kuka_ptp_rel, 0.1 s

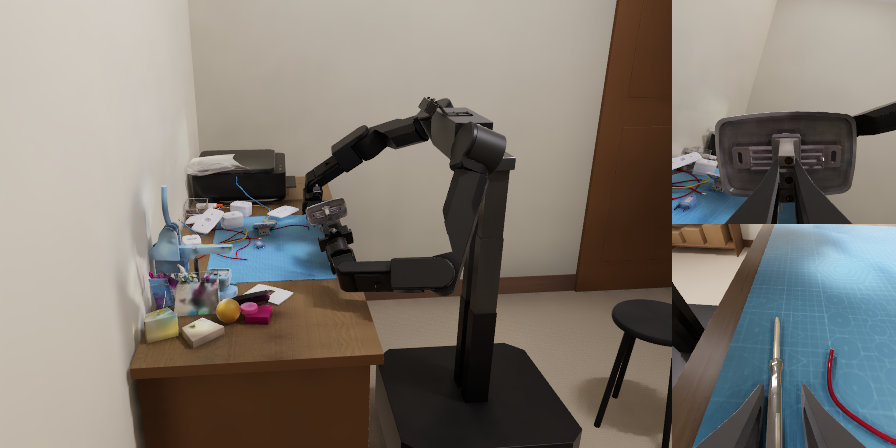R joints -58 48 97 -39 13 51 -82, 406 -380 14, -6 88 -46, 100 7 1, 28. L joints 22 -24 -32 72 49 -67 22, 405 65 192, 18 -81 56, -97 -4 24, 10. Camera 561 1784 803, -10 -93 -34, -99 10 0

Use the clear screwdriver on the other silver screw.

R: PTP_REL {A1 0.06, A2 0.06, A3 -0.03, A4 -0.08, A5 -0.07, A6 -0.02, A7 0.07}
R: GRIP(27.6)
L: GRIP(0.0)
